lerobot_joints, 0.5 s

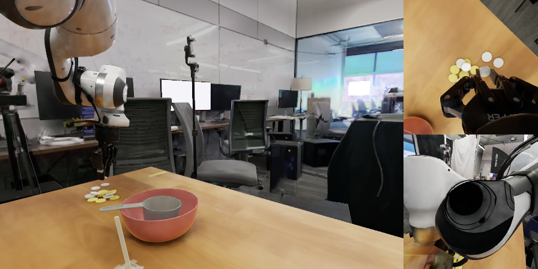R joints -5 63 52 -85 -46 120 103, 554 407 53, -14 7 -99, 73 68 -5, 27. Camera 260 -366 285, 69 71 -14, 72 -69 -2
{"j1.pos": -4.9, "j2.pos": 63.0, "j3.pos": 51.6, "j4.pos": -85.3, "j5.pos": -45.5, "j6.pos": 120.4, "j7.pos": 103.1, "grip.pos": 32}

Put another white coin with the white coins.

{"j1.pos": 0.6, "j2.pos": 65.7, "j3.pos": 47.2, "j4.pos": -81.1, "j5.pos": -50.9, "j6.pos": 123.9, "j7.pos": 103.8, "grip.pos": 48}
